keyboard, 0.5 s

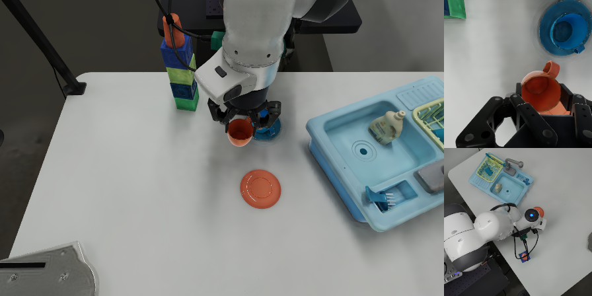R 42 458 284, -1 100 -3, 99 1 -16, 57. Camera 558, 0 89 46, 100 0 0

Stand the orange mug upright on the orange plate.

> d27 f11 s61 x40
